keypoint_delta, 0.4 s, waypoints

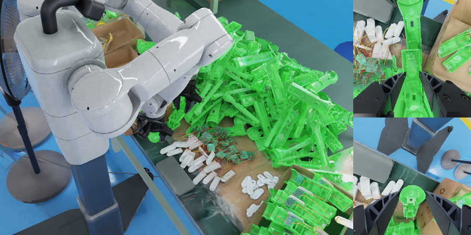R -76 1062 952, -4 98 19, -85 -13 51, 53. L 19 1053 1073, -10 99 -5, -77 -4 63, 41. Camera 1141, 0 71 70, 100 0 0

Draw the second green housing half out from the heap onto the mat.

R497500495466494521535505480 L502499503507500491491499503
